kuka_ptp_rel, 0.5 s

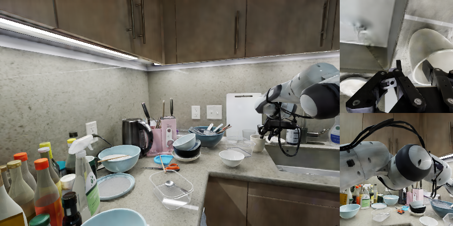R joints -34 64 -21 -54 34 135 -15, 627 -615 240, 33 -20 -92, 68 73 9, 42. Camera 172 470 585, 79 -59 -16, -60 -80 -4

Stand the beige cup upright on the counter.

PTP_REL {A1 0.21, A2 -0.01, A3 -0.23, A4 0.03, A5 -0.53, A6 -0.15, A7 0.43}
GRIP(41.3)
